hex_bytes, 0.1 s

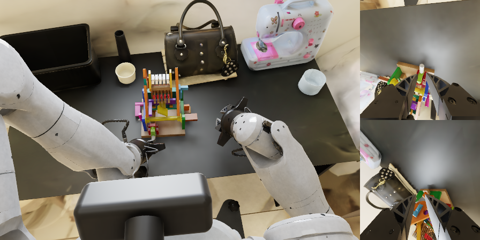R 122 716 443, -23 73 65, -46 51 -73, 21. L -99 782 375, 20 79 59, -96 28 -6, 29. Camera 856, 0 86 51, 100 0 0

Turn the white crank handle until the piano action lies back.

8067D57FA80380B811C3F812805810800800800AB7
